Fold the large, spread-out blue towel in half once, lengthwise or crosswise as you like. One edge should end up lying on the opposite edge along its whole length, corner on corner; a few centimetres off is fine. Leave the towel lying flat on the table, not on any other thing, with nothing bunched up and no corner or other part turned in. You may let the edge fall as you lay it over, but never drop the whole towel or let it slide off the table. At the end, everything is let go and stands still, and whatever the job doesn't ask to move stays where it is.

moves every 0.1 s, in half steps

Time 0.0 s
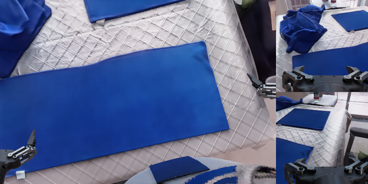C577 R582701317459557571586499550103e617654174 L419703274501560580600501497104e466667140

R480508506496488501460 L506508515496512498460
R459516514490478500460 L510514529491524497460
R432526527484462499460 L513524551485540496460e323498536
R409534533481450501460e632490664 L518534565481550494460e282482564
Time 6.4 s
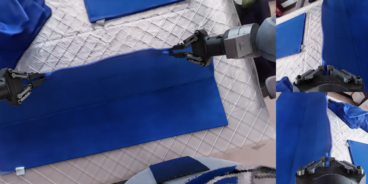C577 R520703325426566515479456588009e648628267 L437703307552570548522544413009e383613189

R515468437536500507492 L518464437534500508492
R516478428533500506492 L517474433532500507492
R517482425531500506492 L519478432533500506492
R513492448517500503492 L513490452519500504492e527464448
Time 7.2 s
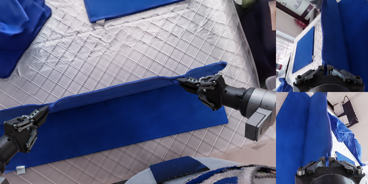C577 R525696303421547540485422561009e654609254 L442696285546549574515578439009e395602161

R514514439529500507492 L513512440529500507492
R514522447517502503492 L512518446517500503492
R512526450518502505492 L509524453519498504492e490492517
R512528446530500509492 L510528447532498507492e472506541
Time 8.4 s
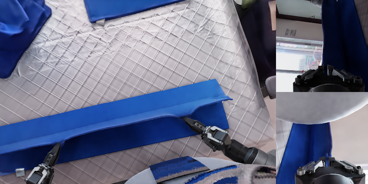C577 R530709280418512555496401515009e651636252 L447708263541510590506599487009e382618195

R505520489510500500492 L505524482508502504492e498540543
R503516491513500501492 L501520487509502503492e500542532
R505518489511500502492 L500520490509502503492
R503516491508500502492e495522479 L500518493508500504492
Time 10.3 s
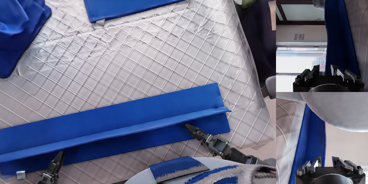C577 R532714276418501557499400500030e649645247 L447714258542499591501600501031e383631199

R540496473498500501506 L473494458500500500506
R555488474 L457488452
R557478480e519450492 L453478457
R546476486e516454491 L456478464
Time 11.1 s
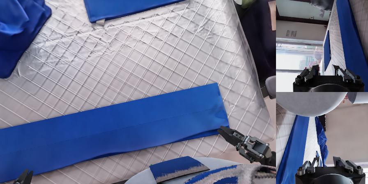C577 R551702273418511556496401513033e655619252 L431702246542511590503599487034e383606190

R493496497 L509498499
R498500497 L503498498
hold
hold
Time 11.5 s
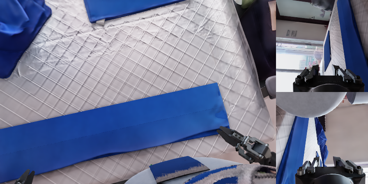C577 R551702272418511556496401513033e655619252 L431701246542511590504599486034e383606190

hold
hold
hold
hold
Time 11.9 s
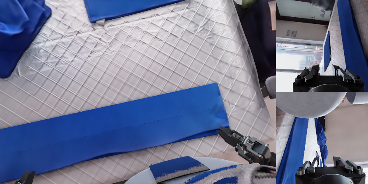C577 R551702272418511556496401514033e655619252 L432701246542511590504599486034e383606190

hold
hold
hold
hold
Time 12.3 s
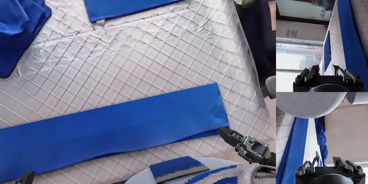C577 R551702272418511556496401514033e655619252 L432701246542511590504599486034e383606190

done
